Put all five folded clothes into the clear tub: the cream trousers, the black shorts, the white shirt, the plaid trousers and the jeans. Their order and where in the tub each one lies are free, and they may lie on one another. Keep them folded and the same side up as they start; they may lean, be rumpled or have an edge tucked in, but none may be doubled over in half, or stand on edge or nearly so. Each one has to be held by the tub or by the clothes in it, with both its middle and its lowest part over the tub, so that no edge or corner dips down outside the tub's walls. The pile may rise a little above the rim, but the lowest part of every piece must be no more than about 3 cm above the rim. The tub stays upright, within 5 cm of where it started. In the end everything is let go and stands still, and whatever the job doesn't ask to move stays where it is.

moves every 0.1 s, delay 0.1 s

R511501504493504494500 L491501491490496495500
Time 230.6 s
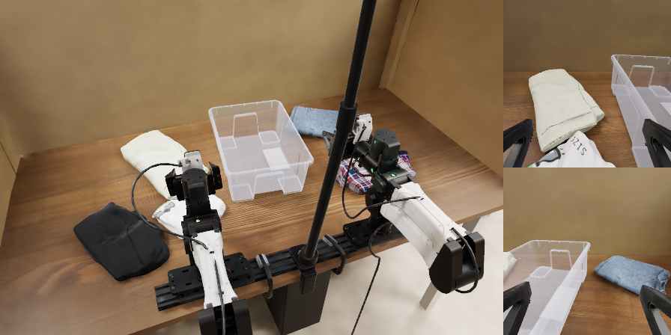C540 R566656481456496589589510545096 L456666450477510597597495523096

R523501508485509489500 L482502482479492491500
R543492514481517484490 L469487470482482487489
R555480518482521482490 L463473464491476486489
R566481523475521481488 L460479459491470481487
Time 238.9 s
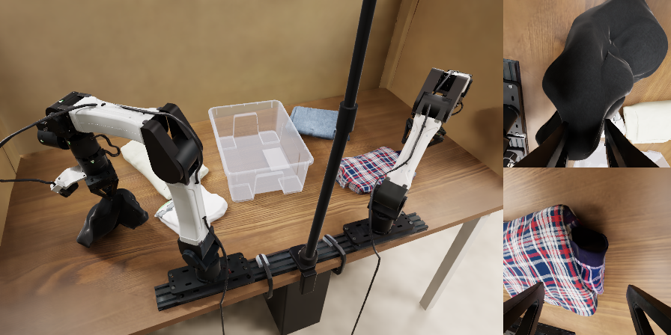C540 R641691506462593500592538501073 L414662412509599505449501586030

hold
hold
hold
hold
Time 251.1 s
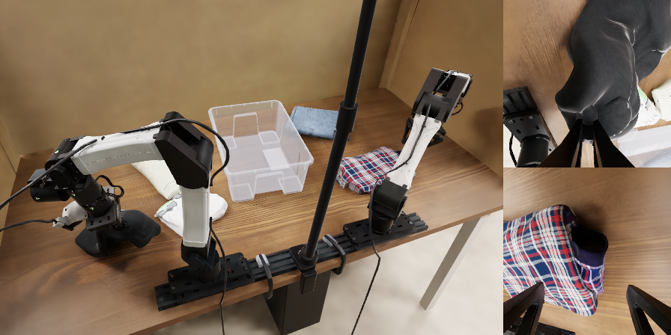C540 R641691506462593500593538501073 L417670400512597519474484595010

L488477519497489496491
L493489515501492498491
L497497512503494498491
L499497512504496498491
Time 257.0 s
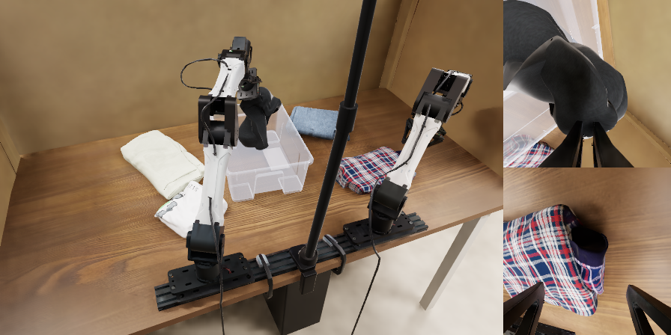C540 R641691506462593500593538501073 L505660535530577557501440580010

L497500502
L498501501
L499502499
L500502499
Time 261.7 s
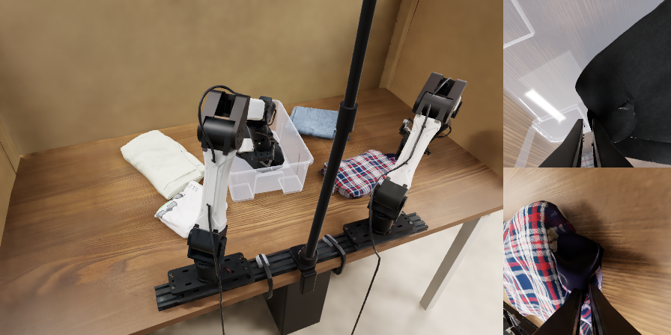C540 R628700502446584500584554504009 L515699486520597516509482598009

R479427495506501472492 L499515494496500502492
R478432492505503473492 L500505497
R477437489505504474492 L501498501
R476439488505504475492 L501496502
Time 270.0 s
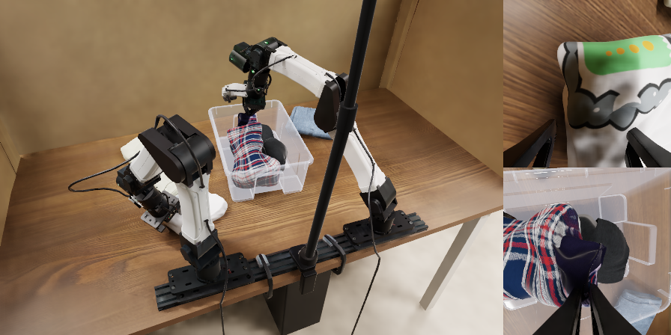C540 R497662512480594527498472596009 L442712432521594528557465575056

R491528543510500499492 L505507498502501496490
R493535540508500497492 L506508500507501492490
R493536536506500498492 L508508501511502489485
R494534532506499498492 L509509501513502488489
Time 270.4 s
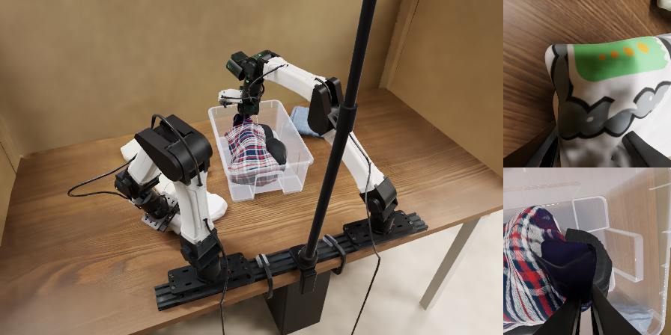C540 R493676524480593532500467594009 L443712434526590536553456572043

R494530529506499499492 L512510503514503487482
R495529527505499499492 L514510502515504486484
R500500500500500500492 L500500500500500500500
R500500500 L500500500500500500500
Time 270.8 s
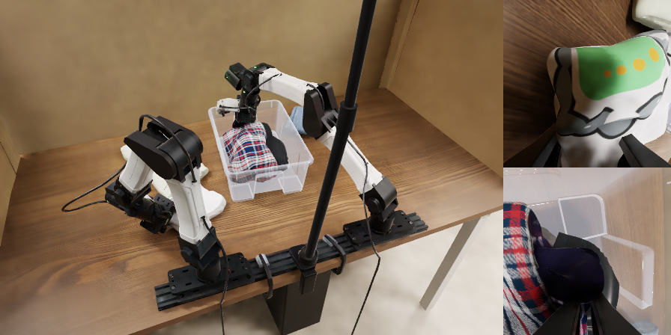C540 R491685530480592534500465594009 L443711437535578551545438564041

R500497499 L499501498496500503514
R498496501 L498501497497500502500
R498495501 L499502497496500503496
R498495501 L498505495495501504487
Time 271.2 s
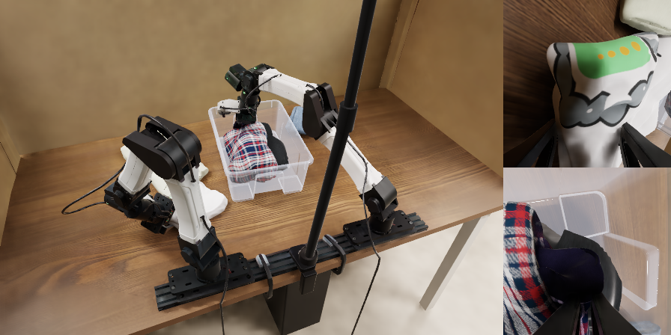C540 R492685530480592533500466594009 L444711437535579551546438564047

R498495502 L498504496495500503494
R498495502 L498502498497500503500
R498496502 L498502498497500502500
R498497502 L498501498498500502500
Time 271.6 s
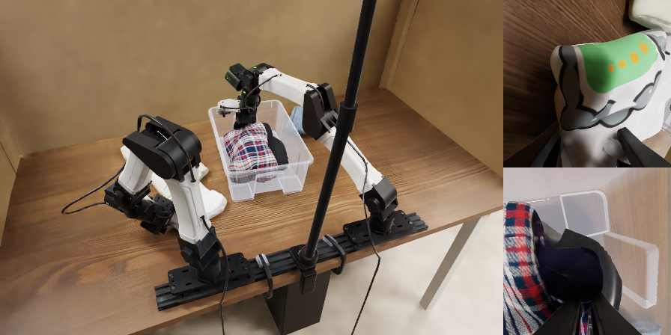C540 R492685529481592533500467594009 L444711437534580550546440565043

R498497502 L498501499
R498497502 L498501499
R498498502 L499501499
R498499501
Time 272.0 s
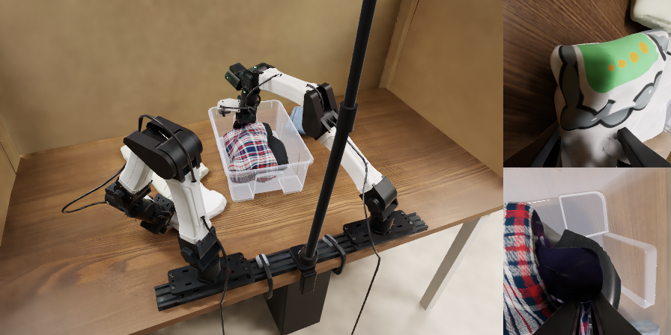C540 R492684530480592533500466594009 L443711437534581549546441566043

R498499501
R498499501
hold
hold
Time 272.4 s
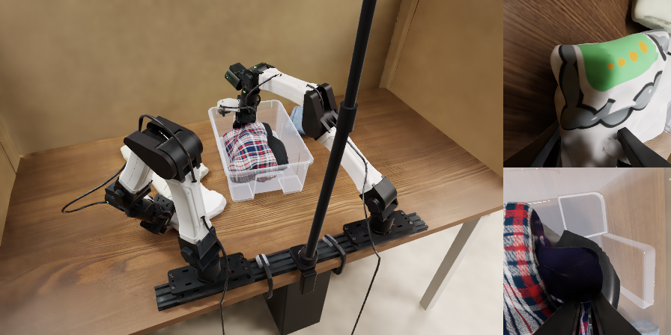C540 R492684530480592533500466594009 L443711437533581549547441566043

hold
R498507506502500500492 L500502500500500500460
R497514512503499499492 L500504499500500500460
R499521514503499498492 L500505499500500500460
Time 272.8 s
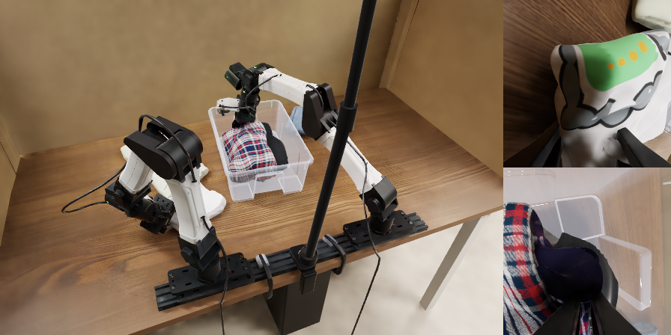C540 R490684532478591536500464593009 L443711437533581549547441566042

R502526515503499496492 L500506499500501500460
R505521511501500495492 L501506499499501500460
R510520506499501494492 L501506499
R512519504498501494492 L501506499
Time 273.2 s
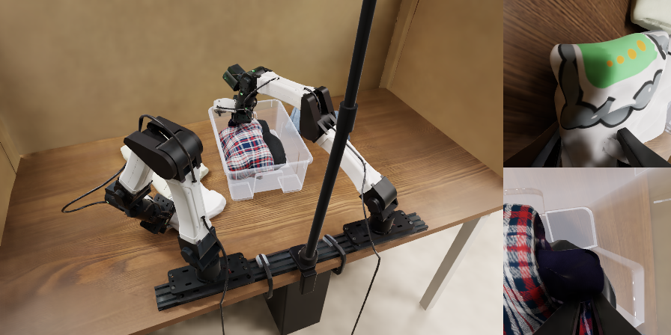C540 R487686535475589539500460592009 L443711437533581549547441566042

R513519502498501494492 L501506498
R513519502498501494492 L501506498
R513519502498501494492 L501506498
R513519502498501494492 L501506498
R513518501498502494492 L501506498
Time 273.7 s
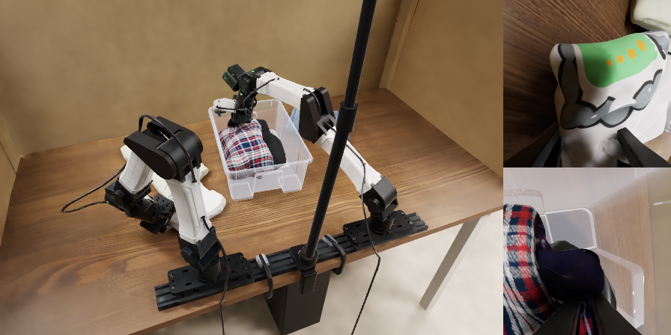C540 R487686535475589539499460591009 L443711437533581549547441566042

R513518501498502494492 L501506498
R513518501498502494492 L501506498
R513518501497502494492 L501506498
R513518500497502494492 L501506498
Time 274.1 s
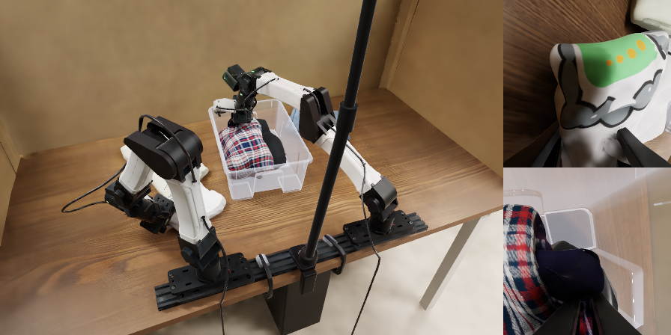C540 R487686535475588539499459591009 L443711437533581549547441566042

R513517500497502494492 L501506498
R513517500497502494492 L501506498
R512517501498502495492 L501506498
R511516501498501495492 L501506498
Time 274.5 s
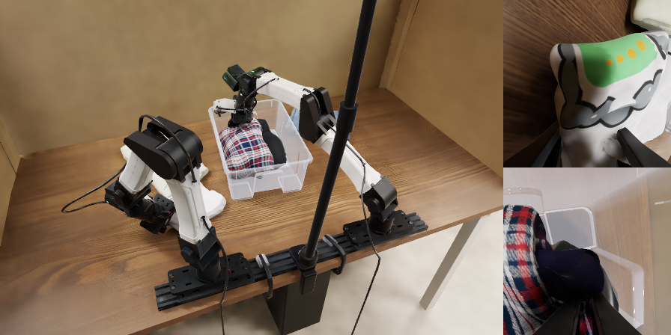C540 R487686535476589539499459591009 L443711437533581549547441566042

R512517500497501495492 L501506498
R512516499497501495492 L501506498
R512516499497502495492 L501506498
R512516499497502495492 L501506498
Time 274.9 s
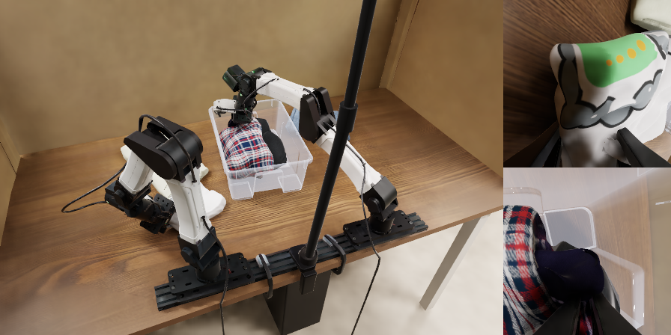C540 R487686536476588540499459591009 L443711437533581549547441566042

R511515499497502495492 L501506498
R511515499497501495492 L501506498
R511515499497501495492 L501506498
R511515499497501495492 L501506498
R511515499497501495492 L501506498
R510515499497502496492 L501506498
R511515499497502496492 L501506498
R510515499497501496492 L501506498
R511515499497501496492 L501506498
R511515498497501496492 L501506498
R511515498496502495492 L501506498
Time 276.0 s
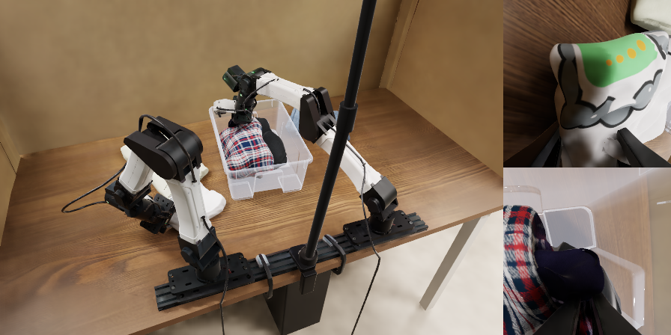C540 R487687536476588540499458591009 L443711437533581549547441566042

R511514498496502495492 L501506498
R509514499497502496492 L501506498
R508514499497501497492 L501506498
R509515498497501496492 L501506498
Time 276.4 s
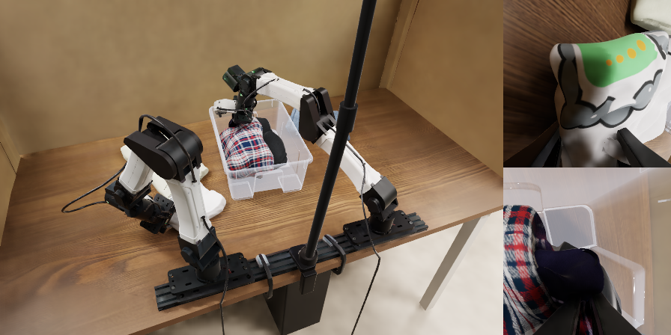C540 R488687536477589540498459591009 L443711437533581549547441566042

R509515498497501496522 L505497500493502502490
R509514498497501496522 L510487503487503504490
R510513497496501496516 L516467509477504510490
R508513495495501496500 L517448517473503515490
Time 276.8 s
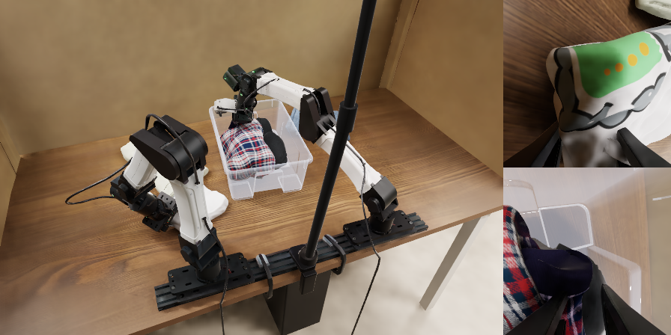C540 R488686537477588541499458591029 L448709434533589532554455571042

R510498493497501497500 L510434528474500523490
R513485491500500498500 L506431531476495527490
R521459487503501499500 L503443527481492525490
R527434484505501500500 L500454524487490523490
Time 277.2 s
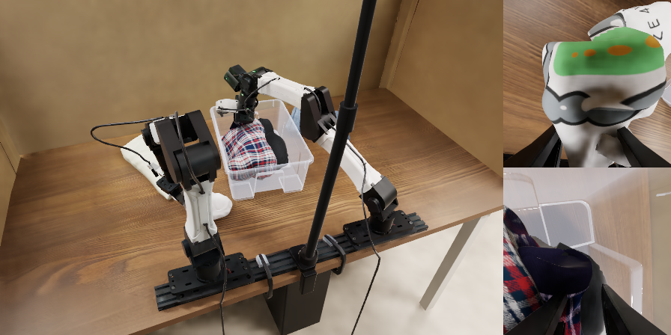C540 R492686535481590540498459591029 L454687442510599502568492573042

R527408486509501503500 L497476515492490514490
R524388488513500507500 L497488509497492507490
R518388489514499509500 L498494505500494502490
R514398489514499509500 L501494505501497499490
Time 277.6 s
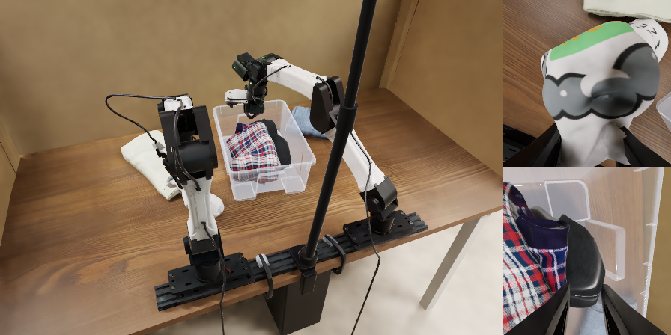C540 R502668532484589543498456590029 L452682443495600494563507577042

R506424492511499509500 L503494506501498497490
R502446494508499508500 L504495506501499497490
R500458494506499507500 L504496506501499497490
R500460494506499507500 L504498504501500497490
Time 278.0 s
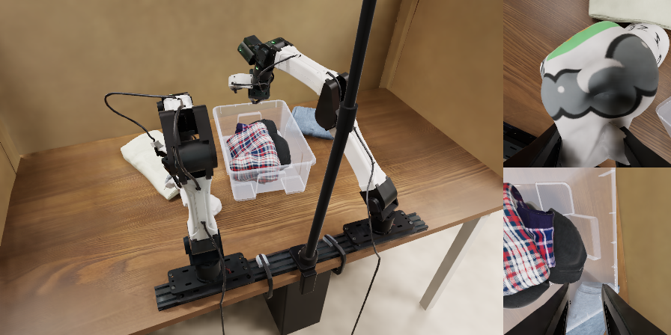C540 R503659531483587547499452588029 L451681444495600494561508579042

R498460494506499507500 L504499503501500497490
R498461494506499507500 L503499502
R498462494506499507500 L502500501
R498470494505499506500
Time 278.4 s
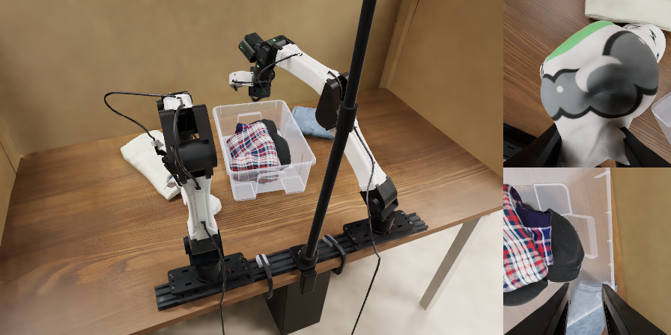C540 R504654531481585549500450586029 L452681445497600495561506579042

R498481496503499504500
R498496498
R497508499
R497510500
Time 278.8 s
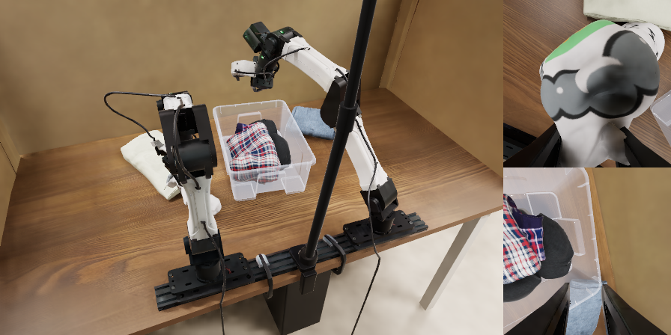C540 R504646531477582553503446584029 L452681445497600495561506579042

R498510500
R499509500
R499509500
R499508500
R499507500
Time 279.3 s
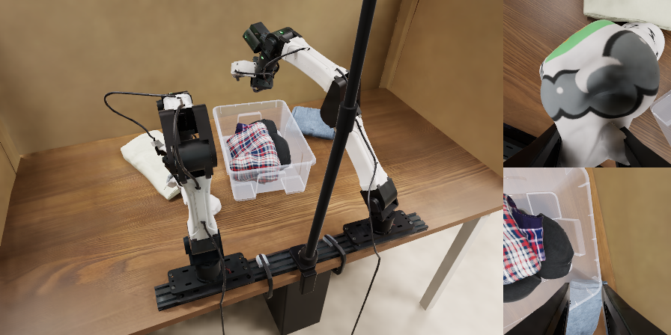C540 R504647531477582553502446584029 L452681445497600495561506579042

R499507500
R499507500
R499507500
R499506500
R499505500
R499504500
R500502500
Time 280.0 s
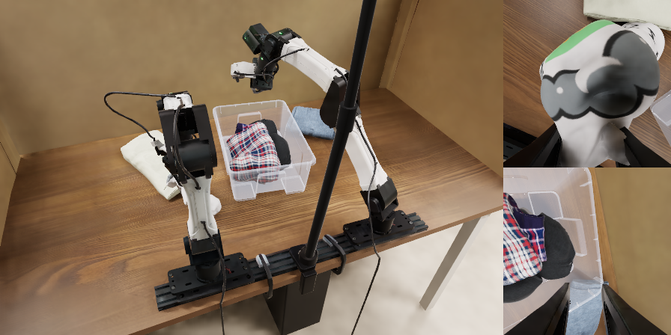C540 R504648531478582552502447585029 L452681445497600495561506579042

hold
hold
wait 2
R512502505497505503505 L500492500502500500490
R525505510494510505505 L500484500504499500490
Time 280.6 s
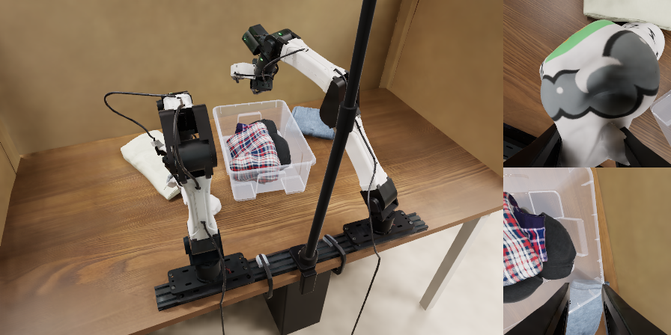C540 R504649531478583552502448585030 L452681445497600495561506579042

R546506518490520510510 L500459501511497500490
R565502526489529515508 L500436504518495501490
R576497529488536519512 L499412506527490501490
R576489527489539521509 L497401506531486500490
